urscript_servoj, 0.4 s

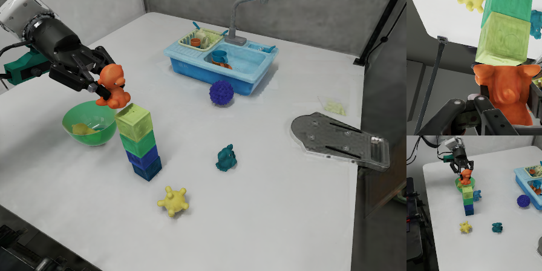R joints 68 38 -51 -123 -29 121 120, 509 -25 257, -3 -85 -53, 98 7 -17, 44. Camera 214 -369 556, 63 29 -72, 43 -90 1
servoj([1.1792, 0.6581, -0.8852, -2.1431, -0.5111, 2.1102, 2.1005])
rq_move(128)

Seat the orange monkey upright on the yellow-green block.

servoj([1.1806, 0.7485, -0.9262, -2.0944, -0.4633, 2.0513, 2.2470])
rq_move(243)
